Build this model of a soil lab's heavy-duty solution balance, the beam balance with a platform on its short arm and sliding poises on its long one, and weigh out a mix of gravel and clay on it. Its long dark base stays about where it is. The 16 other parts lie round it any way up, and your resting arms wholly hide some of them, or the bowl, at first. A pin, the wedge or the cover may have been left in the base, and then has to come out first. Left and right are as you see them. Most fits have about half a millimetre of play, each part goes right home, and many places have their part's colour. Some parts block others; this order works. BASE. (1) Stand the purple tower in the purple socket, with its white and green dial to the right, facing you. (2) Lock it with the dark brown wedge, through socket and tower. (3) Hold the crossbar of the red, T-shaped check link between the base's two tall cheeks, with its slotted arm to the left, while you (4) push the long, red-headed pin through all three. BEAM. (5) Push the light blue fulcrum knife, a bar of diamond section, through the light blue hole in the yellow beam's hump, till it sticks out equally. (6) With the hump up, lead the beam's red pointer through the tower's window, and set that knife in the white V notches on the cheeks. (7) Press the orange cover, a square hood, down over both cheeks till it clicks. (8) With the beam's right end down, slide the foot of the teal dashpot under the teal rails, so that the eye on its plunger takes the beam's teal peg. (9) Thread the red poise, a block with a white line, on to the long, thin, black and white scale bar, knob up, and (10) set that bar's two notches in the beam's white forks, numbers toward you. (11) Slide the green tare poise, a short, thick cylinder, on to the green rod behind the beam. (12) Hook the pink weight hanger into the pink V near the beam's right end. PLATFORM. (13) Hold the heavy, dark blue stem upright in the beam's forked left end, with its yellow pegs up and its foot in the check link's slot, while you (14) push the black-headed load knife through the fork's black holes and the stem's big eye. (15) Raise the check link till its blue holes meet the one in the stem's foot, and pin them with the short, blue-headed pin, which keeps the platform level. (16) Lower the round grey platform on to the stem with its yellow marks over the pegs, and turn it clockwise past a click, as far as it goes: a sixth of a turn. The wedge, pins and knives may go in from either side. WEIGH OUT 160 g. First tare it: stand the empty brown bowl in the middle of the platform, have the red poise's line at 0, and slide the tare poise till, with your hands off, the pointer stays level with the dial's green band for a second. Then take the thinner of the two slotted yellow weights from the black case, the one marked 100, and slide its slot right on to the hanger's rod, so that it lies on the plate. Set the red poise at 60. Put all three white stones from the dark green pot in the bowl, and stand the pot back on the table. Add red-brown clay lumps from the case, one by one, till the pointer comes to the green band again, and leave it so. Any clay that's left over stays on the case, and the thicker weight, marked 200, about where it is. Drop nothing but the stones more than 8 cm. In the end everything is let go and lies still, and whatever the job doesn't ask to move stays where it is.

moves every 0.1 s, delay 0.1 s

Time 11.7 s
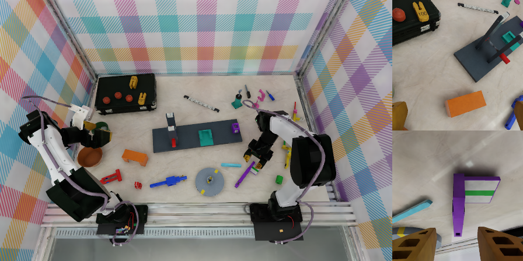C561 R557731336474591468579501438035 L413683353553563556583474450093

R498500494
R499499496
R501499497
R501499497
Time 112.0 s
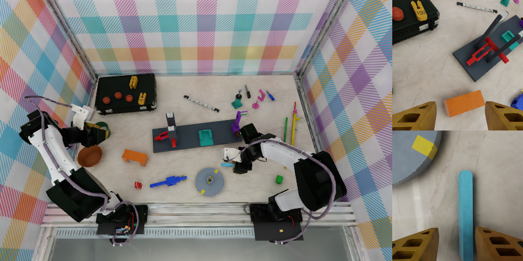C561 R540739338462593499506503600031 L414683353554564555582474450041

R492508509505501500500
R493505509505501500500
R495503509505501500500
R496501509505500500500
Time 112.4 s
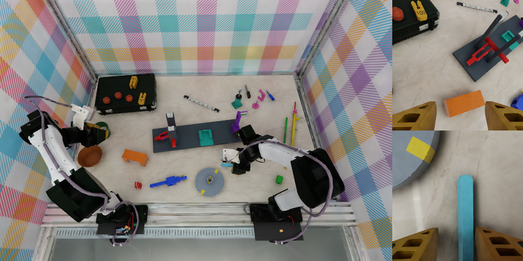C561 R539741338462592499507503600031 L414683353554564555582474450041

R496501508504500500500
R497501507504500500500
R497501507504500500500
R497500507504500500500
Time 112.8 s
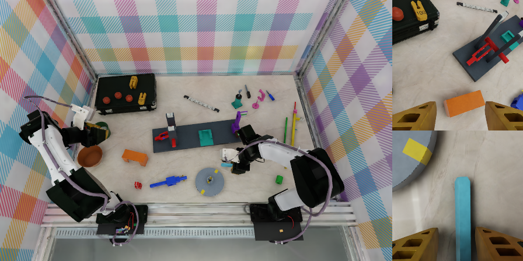C561 R538741339461592500507502600031 L414683353554564555582474450041

R498500505503500499500
R500501503
R501501502
hold
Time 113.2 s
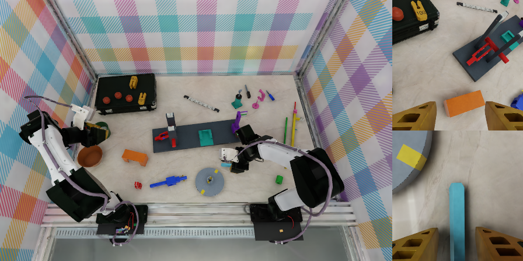C561 R537741340461592503506499600031 L414683353554564555582474450041

hold
hold
hold
R500500499500500500495
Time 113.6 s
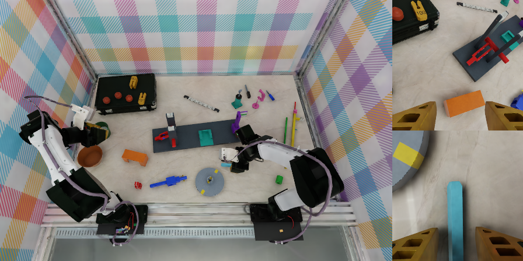C561 R538742340462592503506499600031 L414683353554564555582474450041

R500500499500500500495
R500499499500500500495
R500500499500500500495
R500500499500500500495
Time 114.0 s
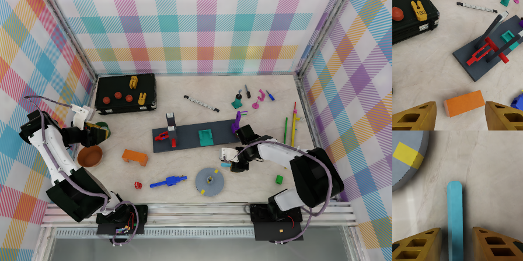C561 R538742340462592503507499600024 L414683353554564555582474450041

R500499499500500500495
R500499500500500500495
R500499500500500500495
R500499500500500500495
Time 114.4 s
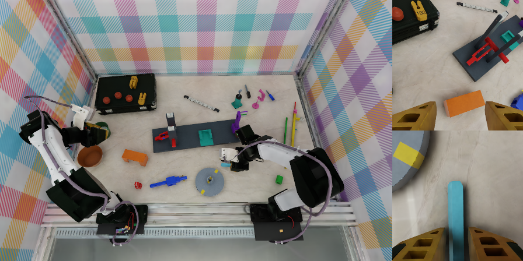C561 R538742340462593503507499600017 L414683353554564555582474450041

R500499500500500500495
R500499500500500500495
R500499500500500500495
R500499500500500500495
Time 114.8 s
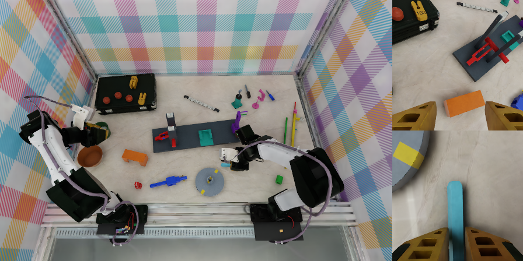C561 R538742340462593503507499600013 L414683353554564555582474450041

R500499500500500500495
R500499501500500500508
hold
hold
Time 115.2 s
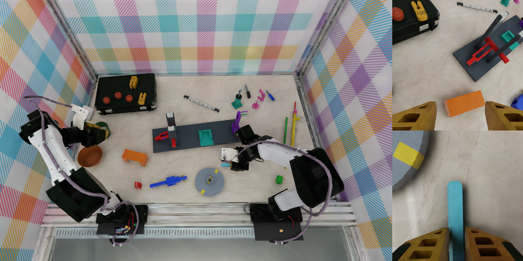C561 R538742340462593503507499600012 L414683353554564555582474450041

hold
R500499501500500500490
hold
hold
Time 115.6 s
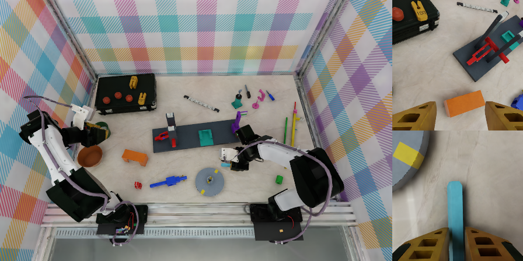C561 R538742340462593503507499600012 L414683353554564555582474450041

hold
hold
hold
hold
hold
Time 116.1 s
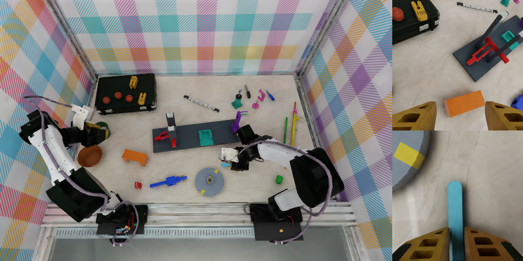C561 R538742340462593503507499600011 L414683353554564555582474450041

hold
hold
R500498501 L515498498498503497485
R500496501 L530496496496506495485
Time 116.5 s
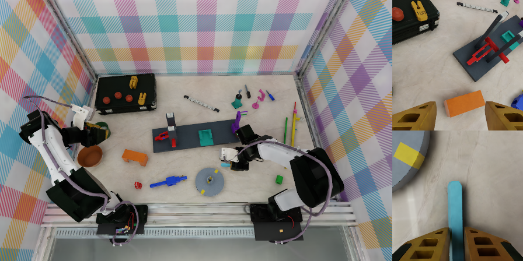C561 R538742340462593503507499600011 L414683353554564555582474450038

R500496501 L534496495496506494492
R500494501501500501490 L540494492495506492500
R500492500 L544492489494506491500
R500490500 L550492487493507490500
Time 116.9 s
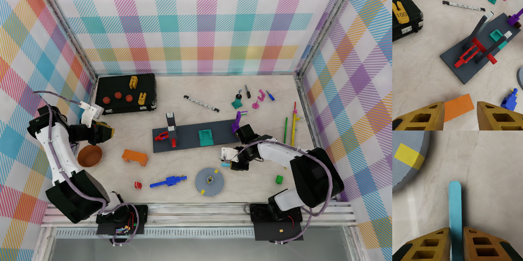C561 R538741340462593503507499600009 L424682353561563548576469443027

R499491500 L537495488494504491500
R499487500 L536496488493504490500
R499484500 L540496489492504489500
R500480500 L549495488492507488500
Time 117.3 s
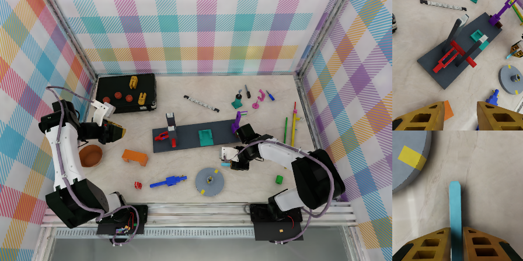C561 R538740340462593503507499600009 L434680352567562540571462440027

R500484500 L536495490494504490500
R496479500502498501491 L533494492495503490500
R491473500504497501491 L537494492494504490500
R486465501507495502491 L547494490494507489500
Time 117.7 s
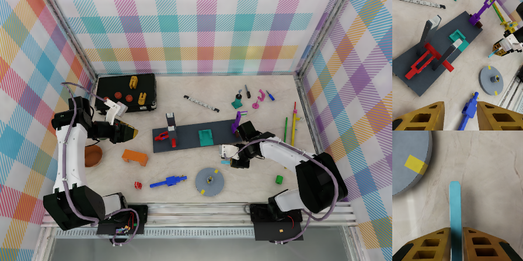C561 R536734341461592505506497600009 L448679350575559530562452438027

R489472500506496502491 L534494492496505491500
R488475500507495502491 L532493494496504490500
R486476501508494502491 L536493494495504490500
R479470503511492503491 L545493491494507489500
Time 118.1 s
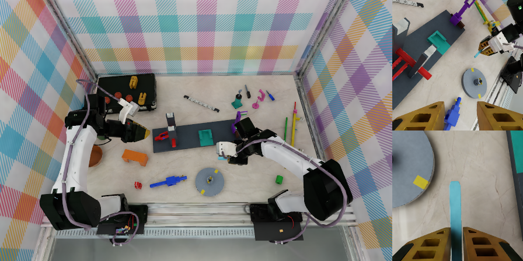C561 R533727342459591509501490600009 L458678348580555522555446436027

R484474505510495503491 L533493493496505491500
R483471506511494504491 L531492496496504491500
R481469507513493504491 L535493496496504491500
R478467507514492504491 L539495494496506491500
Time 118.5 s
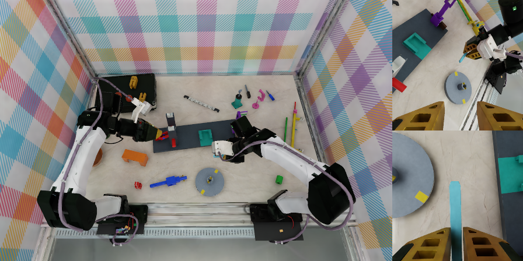C561 R527720343456589514495482598009 L469676347585550514546439436027

R474462509516491505491 L533499496496504492500
R473459511518491506491 L525501501498501494500
R475462511517492506491 L519503503499500496500
R474460513518491506491 L517505503500499497500
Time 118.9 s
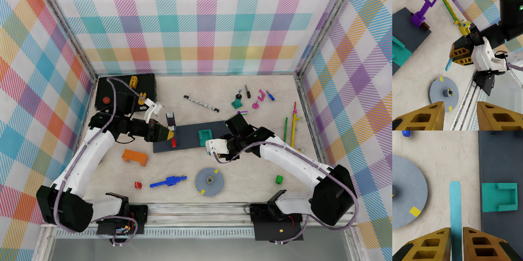C561 R520711344452585520487471595009 L479676345589546507539434436027

R471456515520490507491 L515507504
R472458515519491508491 L513509504
R470457515520491508491 L508507504
R471460515519491507491 L503505505
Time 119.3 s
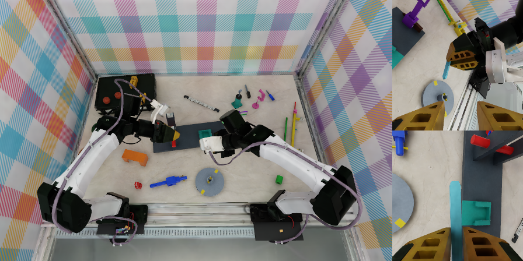C561 R513702346446580526480458588009 L484677345590544505537432437027

R471459515519491507491 L501505504
R477468514516494507491 L500505503
R480474513514495506491 L500506502
R481477512512495505491 L500506502
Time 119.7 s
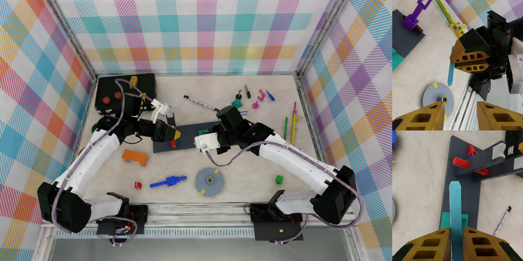C561 R507694348441574531475447581009 L484677345590543506537432437027

R480475512512495505491 L500504501
R480474512512496506491
R482477511511496506491
R484479510510497506492 L500498499
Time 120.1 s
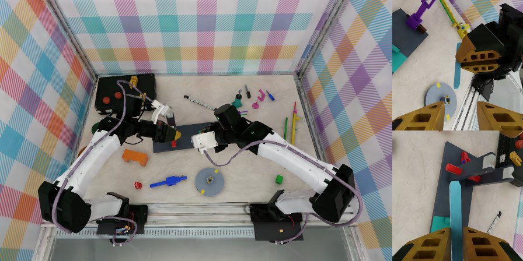C561 R504690349439572532472442577009 L484679346589544508539433437027

R484479510510497506492 L500498499
R484478510510497506491 L500498499
R483477510510497506492
R485480510509498505491
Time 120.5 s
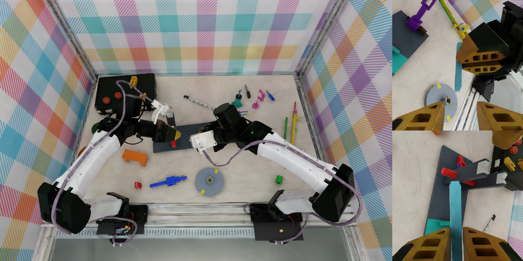C561 R503688349437570533471439574009 L484678346589544508539433436027

R487482509508498505492
R489485509507499505492
R490486508507499505492
R490486508507499505492
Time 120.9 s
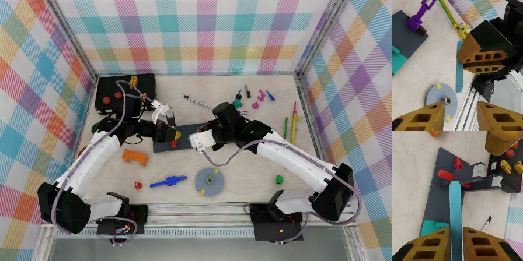C561 R502687349436569534471438572009 L484678346589544508539433436027

R490486508507499505492
R491488507506500504492
R493490505504500503492
R496493504502500502492
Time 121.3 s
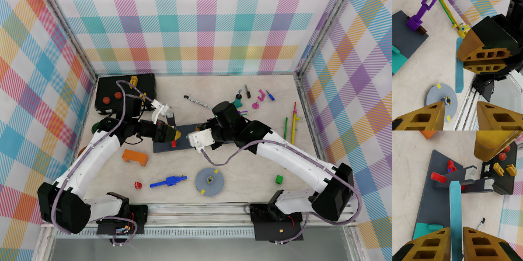C561 R500685351434566536472434570009 L484678346589544508539433436027

R498496502
hold
hold
hold
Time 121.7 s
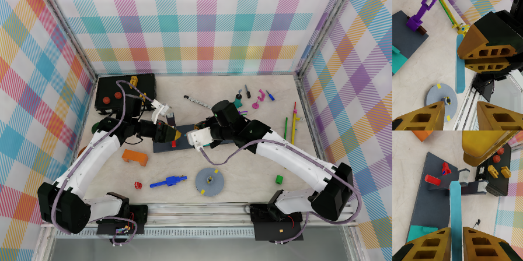C561 R499683352433564537473432568009 L484678346589544508539433436027

hold
L503501500504501502500
L506502500509501504500
L510504502514501506500
L510504505519500508500
L506505508516499506500
